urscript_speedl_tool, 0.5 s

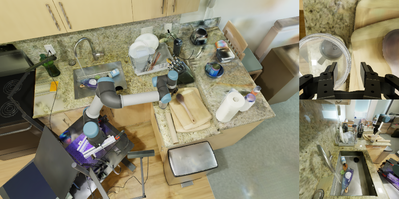R 172 1416 872, 0 100 0, 97 0 25, 35. Camera 1592, 0 86 51, 100 0 0

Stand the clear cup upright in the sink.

speedl(in_tool([0.000, 0.001, 0.008, 0.00, 0.00, 0.00]), a=5)
rq_move(160)
